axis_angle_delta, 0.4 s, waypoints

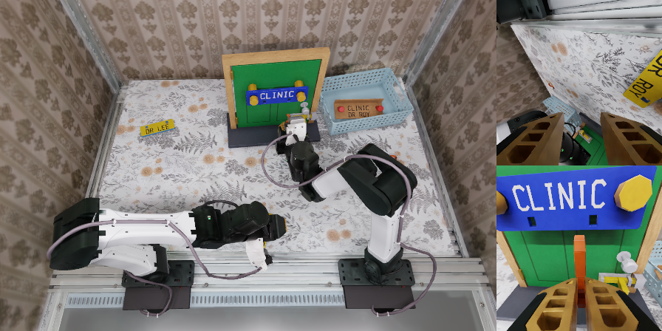R 416 -73 150, 98 16 -6, 16 -99 -1, 5. L 100 -25 125, 29 -65 -70, 13 75 -65, 37. Camera -181 22 950, 49 3 -87, 0 -100 -3

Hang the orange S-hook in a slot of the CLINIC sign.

right position: 2.6 -0.5 1.3; rotation: 0.04 -0.66 -0.75 5.2; gripper: 0.0
left position: 0.0 0.0 0.0; gripper: 3.8
